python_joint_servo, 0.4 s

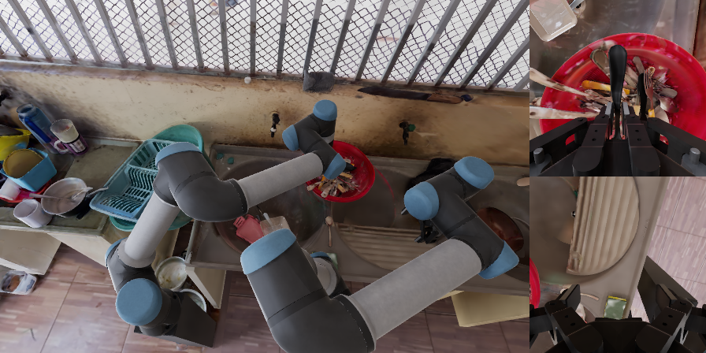R joints -239 -116 116 -88 -90 17, 267 -494 294, -2 3 -100, -97 -23 2, 85. L joints -232 -50 61 -110 -93 -137, 584 -250 187, 6 -15 -99, 99 -8 7, 10. Camera -118 -49 1072, 56 2 -83, 8 -100 2
right.servo_j([-4.174, -2.018, 2.028, -1.541, -1.575, 0.304])
right.gripper.move(0.085)
left.servo_j([-4.048, -0.870, 1.065, -1.924, -1.621, -2.395])
left.gripper.move(0.010)

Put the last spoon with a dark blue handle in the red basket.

left.servo_j([-4.014, -0.628, 0.799, -1.904, -1.674, -2.567])
left.gripper.move(0.000)
